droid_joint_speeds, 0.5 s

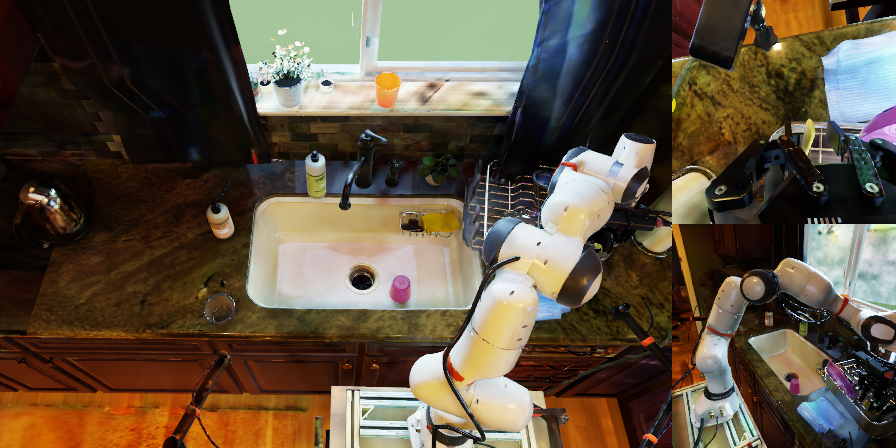R joints -17 26 -25 -94 -4 105 -33, 440 -422 177, -35 -6 -94, 10 99 -10, 44. Camera -267 269 1423, 52 3 -86, 5 -100 0

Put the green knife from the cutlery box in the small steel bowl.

[-0.01, 0.01, 0.00, 0.02, 0.01, -0.02, 0.00, 0.95]
